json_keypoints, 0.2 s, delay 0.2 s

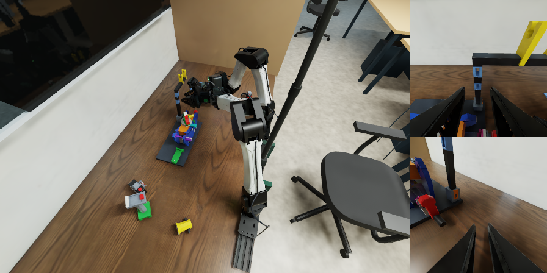R 421 -297 64, 80 55 -25, 60 -78 20, 21. L 433 -142 194, 97 1 -25, 1 -100 -1, 42. Camera 117 508 782, 19 -59 -79, -95 -31 0
{"right": {"points": [325.6, -363.2, 94.7, 408.7, -281.2, 60.3, 433.5, -313.2, 68.3]}, "left": {"points": [317.3, -143.6, 224.6, 433.6, -173.4, 193.6, 433.1, -111.4, 194.4]}}

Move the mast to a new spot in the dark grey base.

{"right": {"points": [325.4, -363.2, 94.6, 408.7, -281.5, 60.3, 433.0, -313.0, 68.2]}, "left": {"points": [333.0, -142.7, 221.6, 449.3, -172.1, 189.9, 448.3, -109.1, 190.5]}}
